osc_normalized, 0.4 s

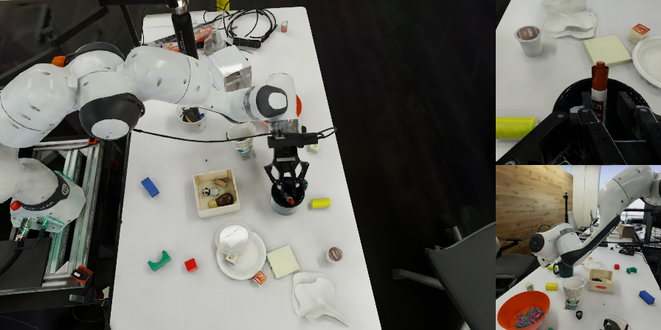R 712 -47 104, 2 -83 -55, -100 -3 0, 31. Camera 565 -399 999, 3 45 -89, 100 -8 -1

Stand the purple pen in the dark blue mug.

[-0.002, 0.013, 0.011, 0.000, 0.000, 0.000, 0.30]
